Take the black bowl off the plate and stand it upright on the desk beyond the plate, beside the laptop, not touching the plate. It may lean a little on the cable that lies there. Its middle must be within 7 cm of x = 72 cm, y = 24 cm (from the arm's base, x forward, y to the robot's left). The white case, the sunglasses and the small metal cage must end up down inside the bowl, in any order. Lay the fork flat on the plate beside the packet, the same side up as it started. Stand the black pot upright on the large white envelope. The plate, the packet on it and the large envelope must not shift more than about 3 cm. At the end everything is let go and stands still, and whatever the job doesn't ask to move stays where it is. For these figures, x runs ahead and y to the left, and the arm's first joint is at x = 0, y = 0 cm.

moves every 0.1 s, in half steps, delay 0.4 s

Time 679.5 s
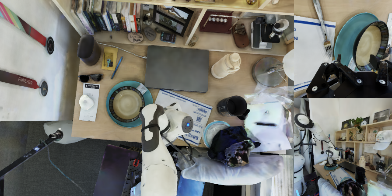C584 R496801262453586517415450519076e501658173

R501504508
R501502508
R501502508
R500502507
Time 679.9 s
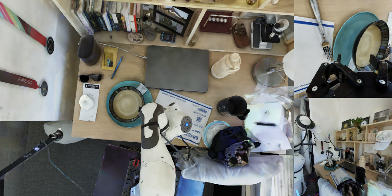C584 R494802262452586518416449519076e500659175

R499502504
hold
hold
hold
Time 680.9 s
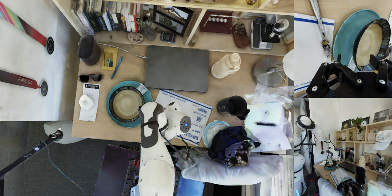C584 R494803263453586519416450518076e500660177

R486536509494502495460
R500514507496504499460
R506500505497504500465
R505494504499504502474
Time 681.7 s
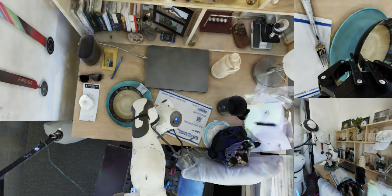C584 R489812265456589515413454518013e496663185

R502456504
R500432523499510502492
R496410542500516503492
R490416570504530505492
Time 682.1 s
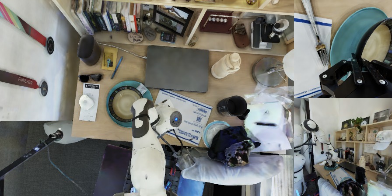C584 R489812265457589515413454520009e496663185

R484430588504538508492
R485452566504530505492
R482470574502534507492
R481482583502538507492
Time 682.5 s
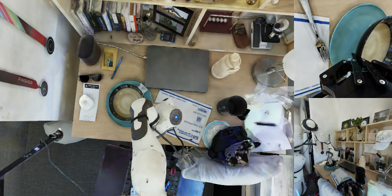C584 R490807268458589516414455526008e497662183

R482488571502530504492
R482490584502534504492
R481490593502538504492
R484486578504530505492
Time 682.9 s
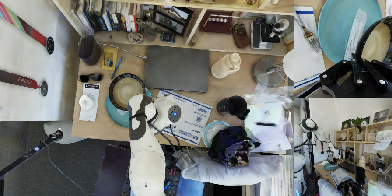C584 R489802278460588524421453540008e496662183

R482486588504534505492
R481486596504540505492
R486484579504532505492
R482486588505534504492
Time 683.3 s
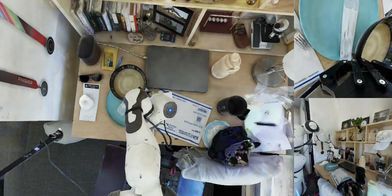C584 R488802287464588530430453553008e494664188

R482486594504538505492
R486486579505532504492
R485504571505526504492
R487518558505520504492
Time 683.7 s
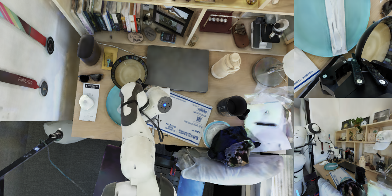C584 R487803297468588536441452565008e491668193

R489526552505516504492
R491526548504514501492
R492512541504510501492
R492506534506506502492
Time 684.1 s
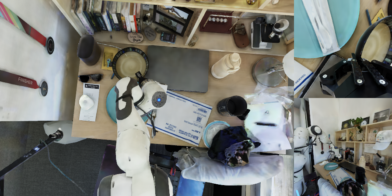C584 R486804306473588540452452573008e488672198

R492500527506504502492
R493496522506502502492
R496496522507498500492
R497496520507498500492
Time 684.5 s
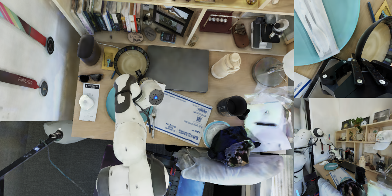C584 R486811309475588541457452576008e486676204

R500498520507498500492
R501500518506498499492
R501500516506498499492
R502498514
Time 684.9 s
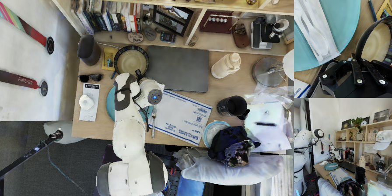C584 R485814310476588541459452577008e485678206

R500498513
R502498511
R502496511
R502496511
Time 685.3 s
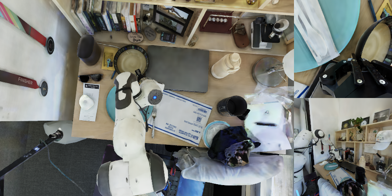C584 R484814311475587542459451577008e486679206

R502496511
R500496510
R501496508
R500494507
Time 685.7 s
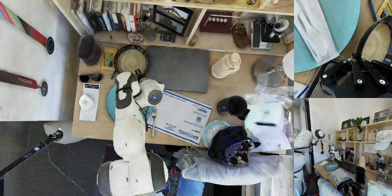C584 R484815311475587543458451576008e486679207

R499494504
R500494503
R500496500
hold
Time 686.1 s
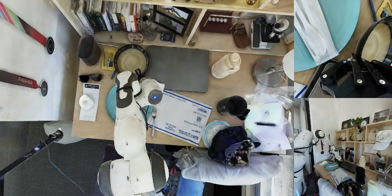C584 R485815312475587543458450576008e486680207

hold
hold
R501496498500500500530
R500494497500500500530
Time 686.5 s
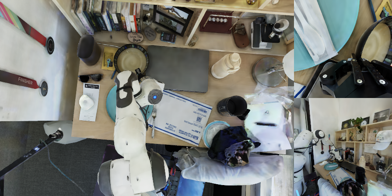C584 R485815312475587544458450575008e486680207

R501494496500500500529
R500498487497498500520
R505488474497498500511
R509476462
R506448445494498501500
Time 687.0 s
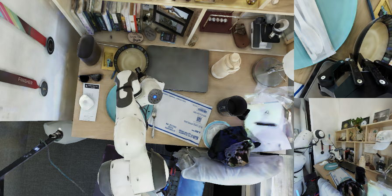C584 R485813314476586545458449575023e486680207

R501424428493498500500
R485416426493498500500
R468418426492498501500
R467452431490498503500
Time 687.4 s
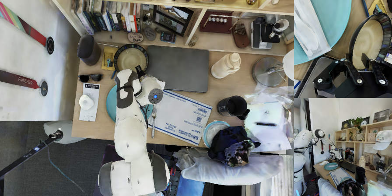C584 R486809315476585547459447574039e487678205

R478488436489498502500
R492516444487498500500
R499530452487498498500
R499532457487498498500
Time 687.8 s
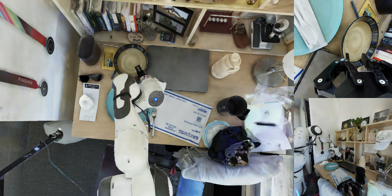C584 R485795313476584549458446573038e488670197

R497528460488498499500
R494522468490498500500
R494512478494498501500
R496504489
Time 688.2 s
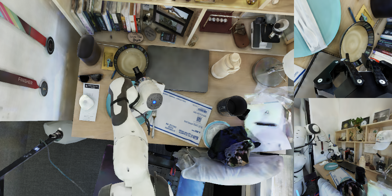C584 R484792310475584548459446573038e488668192

R497496498
R499494502
R500494503
hold
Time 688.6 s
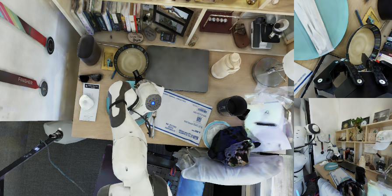C584 R483796305476587544458450576038e488667192

hold
hold
hold
R496504499498496499500e500502503
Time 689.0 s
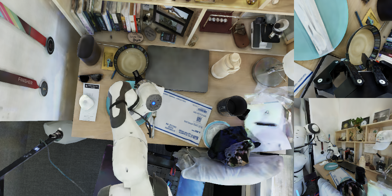C584 R483795305475586544458450575038e488667192

R483506500500490497500e498502503
R463508500498478493500e495504506
R438514499498466489500e491506508
R414518496499454484500e488510513
R390524493499442482500e482512517
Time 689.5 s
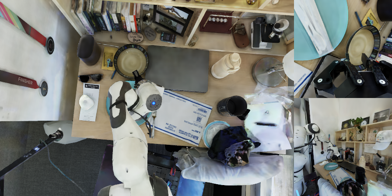C584 R483795305475586544457450575038e488667191

R377530488498432479500e482516521
R368536484501424476500e478520526
R363540480502418474500e477524530
R359544475502412474500e475526534
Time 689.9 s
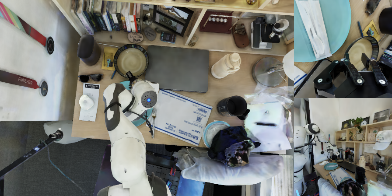C584 R474796303473589538442454567038e487667191

R358544469503408472500e477528535
R362544464503406472500e477530535
R366542462505406474500e477530535
R373538460505408476500e479530534
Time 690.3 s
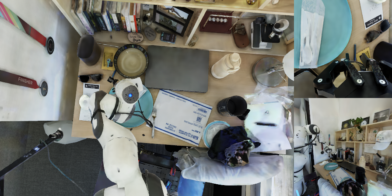C584 R454799297472593525415463539038e484668192

R383534460507412478500e481528533
R391530462508416479500e483528532
R401526466509422482500e485528531
R410524470508428483500e486526529
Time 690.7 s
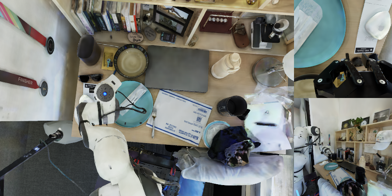C584 R434804288477597513403478494038e481670194

R421520479507436488500e487526528
R432516487507446490500e490524527
R445512494505458494500e492522524
R458510503502472497500e496520522
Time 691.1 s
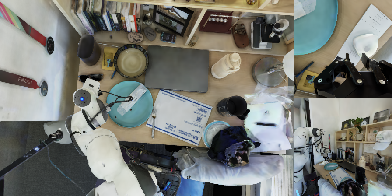C584 R419808279486599509412492453038e478672196

R468508509502484501500e497516520
R476506515500490503500
R479506514499494504500
R479504514499494504500
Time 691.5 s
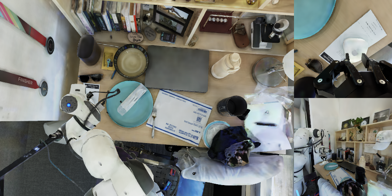C584 R411809274491599509427500432038e477673197

R478504513499496504500
R480506513
R486506509
R492504504
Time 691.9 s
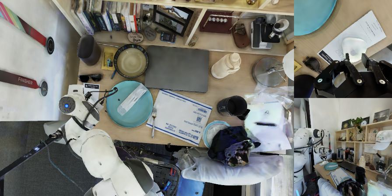C584 R410810274492599509430501429038e476674198

hold
hold
R502496497
R502496497
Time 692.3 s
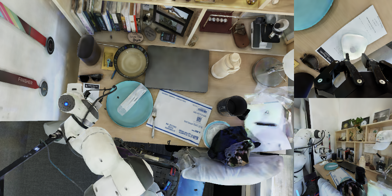C584 R408810275490599509431500428038e476675199

R502496497
R502496497
R502496497
R502496497
R502496497
R502496497
R502496497
R502498497
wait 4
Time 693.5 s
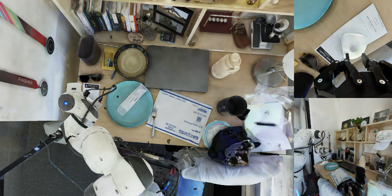C584 R407810276490599509431499428038e476676200

hold
hold
hold
hold
hold
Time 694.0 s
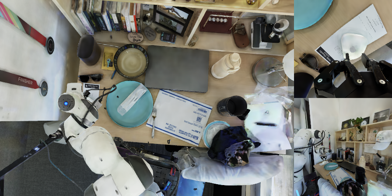C584 R408810275490599509431500428038e476676200

R499500502500500500540
R499500502500500500540
R508508493500500500540
R515516486500500500538
R520528483500500500529
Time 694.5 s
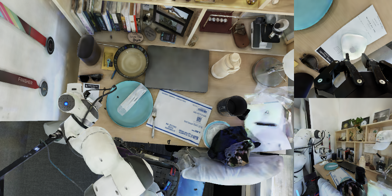C584 R408810275490599509431500428040e476675199

R521536486502500501521
R517536490503500502512
R512534494
R504532501
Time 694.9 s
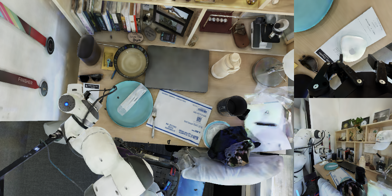C584 R409812274491599508431499428072e476675199

R497530508
R492532511
R489534514
R489534514
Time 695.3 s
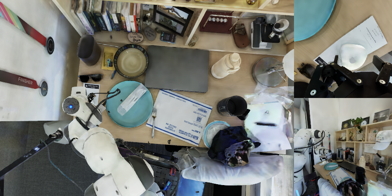C584 R412815271491599507430499428089e477676200

R488532516
R488526516
R487520518
R488516519
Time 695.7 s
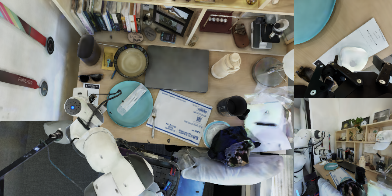C584 R413818270491599507430498428089e476676200

R488514519
R488514519
R488514519
R488514516
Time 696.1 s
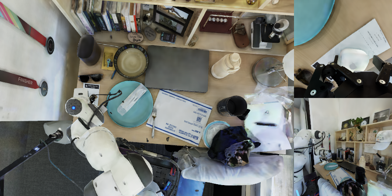C584 R413820270490599507430498428089e476677201

R492512511
R494508508
R498502503
hold
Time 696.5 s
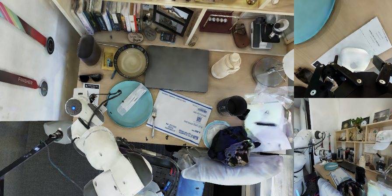C584 R412820271490599508431499428089e475678202

R501496498
R501496498
R502496497
R502496497
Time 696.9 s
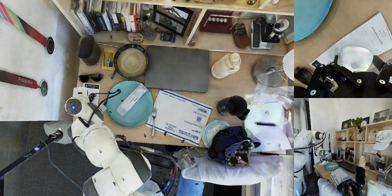C584 R411822272490599509431499428089e475680203

R502496497
R502496497
R502496497
R502496497
R502496497
R502496497
R502498497
R502498497
R504500495
R504500495
R504500495500502500460
R504500498500502500460
R503498500500500500460
R502498501500500500460
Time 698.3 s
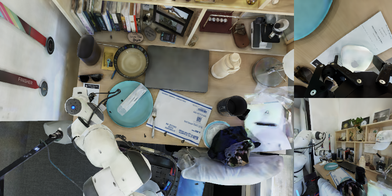C584 R411822272490599509431500428089e475679203

R500500503500500500460
R500500503500500500460
R507482510500500500460
R516466519
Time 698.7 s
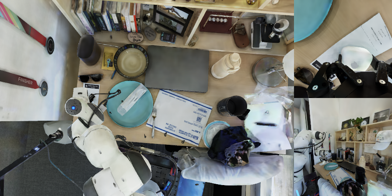C584 R411822272490599509431499428072e475679203

R537446540500506503490
R559432559499514502490
R571440565498520503490
R571452568498524503490
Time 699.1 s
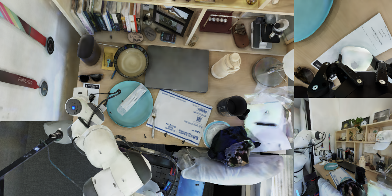C584 R411821272490599510430500428072e475679202

R564466565498524506490
R541482545496518505490
R540486547496520505490
R542486554496522505490
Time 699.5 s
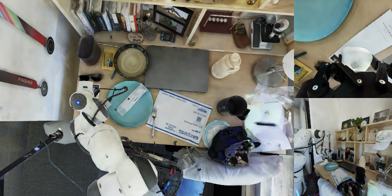C584 R420812282490599513424501435072e480675201

R549482564498528506490
R541486553496522505490
R543486557496524505490
R544488558497526508490
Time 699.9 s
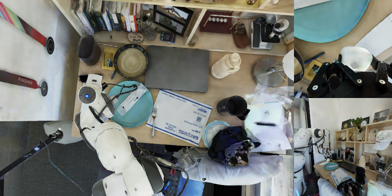C584 R429809289490598515418500443072e483674200

R550486567497530508490
R539492554498522506490
R541496558496524505490
R542500561497526508490
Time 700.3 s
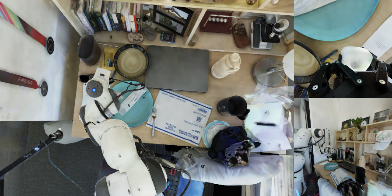C584 R437806297490598518412499453072e486674201

R549502571497530508490
R537508560497522508490
R539510564497522508490
R541512568497526508490
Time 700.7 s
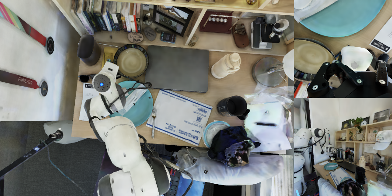C584 R445802305490597521406498465072e488674202

R548512576497528508490
R537514565495522506490
R540518567497524508490
R543520569496526509490
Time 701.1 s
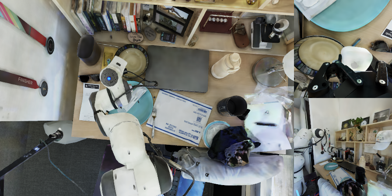C584 R453800313491597524403497476072e489676204

R551522578497528510490
R539522564497522508490
R529546554495516506490
R518564543495512506490
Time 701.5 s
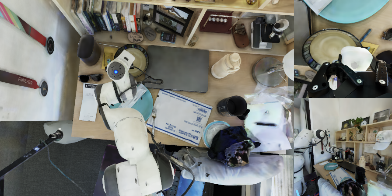C584 R461800322492596526401495489072e491678207

R510574537495510506490
R508574536496510505490
R505560534498508506490
R502552531501504506490
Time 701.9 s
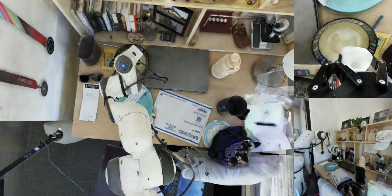C584 R469801329493596528400493499072e492682210

R497544528501502506490
R496542525
R496540522
R497540520
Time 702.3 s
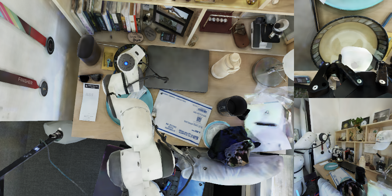C584 R471809331494596526400493503072e492687214

R497540520
R498540519
R498534519
R498530519
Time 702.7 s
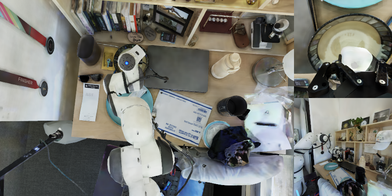C584 R471812332494596526400493503072e492690216

R497524518
R497520518
R497520518
R496520515
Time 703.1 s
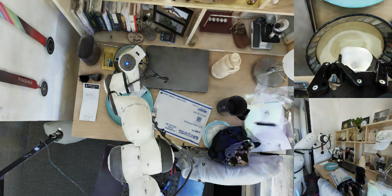C584 R472815333494596526400492504072e492691217

R498520513
R497516510
R495508506
R495500504
